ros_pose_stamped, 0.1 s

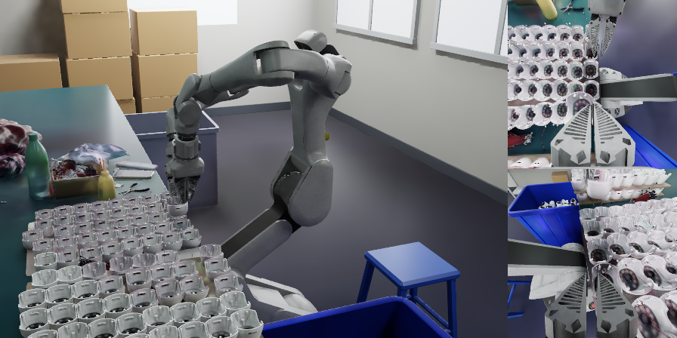R 163 -150 36, 11 56 -82, 98 -19 0, 22. L 192 64 145, -1 -24 -97, -100 1 0, 3. Base. Camera 548 1662 847, -32 -88 -34, -94 34 0
right_pose: {position: {x: 0.1629, y: -0.1495, z: 0.0360}, orientation: {x: -0.735, y: -0.609, z: -0.230, w: 0.192}}
right_gripper: {position: 0.0223}
left_pose: {position: {x: 0.1916, y: 0.0636, z: 0.1446}, orientation: {x: 0.697, y: -0.707, z: 0.084, w: 0.087}}
left_gripper: {position: 0.0029}
base: {forward: 0.0000, left: 0.0000, turn_left: 0.000}

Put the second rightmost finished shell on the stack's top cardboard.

right_pose: {position: {x: 0.1631, y: -0.1496, z: 0.0359}, orientation: {x: -0.735, y: -0.609, z: -0.230, w: 0.192}}
right_gripper: {position: 0.0214}
left_gripper: {position: 0.0000}
base: {forward: 0.0000, left: -0.0001, turn_left: 0.000}
